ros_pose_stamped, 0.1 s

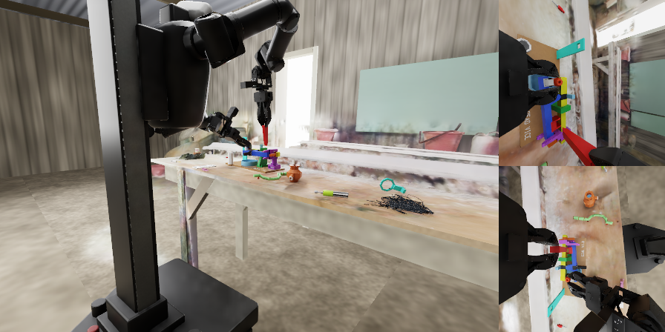R 470 -84 233, 8 -1 -100, 16 99 0, 18. L 500 45 110, 83 -17 -53, -19 -98 1, 25. Camera -577 -840 258, 76 62 -18, 63 -77 0
right_pose: {position: {x: 0.4705, y: -0.0837, z: 0.2331}, orientation: {x: 0.080, y: 0.996, z: -0.003, w: 0.042}}
right_gripper: {position: 0.0177}
left_pose: {position: {x: 0.5000, y: 0.0450, z: 0.1100}, orientation: {x: 0.870, y: -0.082, z: 0.483, w: 0.049}}
left_gripper: {position: 0.0250}

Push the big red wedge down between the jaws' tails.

right_pose: {position: {x: 0.4707, y: -0.0837, z: 0.2332}, orientation: {x: 0.081, y: 0.996, z: -0.004, w: 0.043}}
right_gripper: {position: 0.0027}
left_pose: {position: {x: 0.5008, y: 0.0442, z: 0.1046}, orientation: {x: 0.869, y: -0.086, z: 0.485, w: 0.048}}
left_gripper: {position: 0.0098}
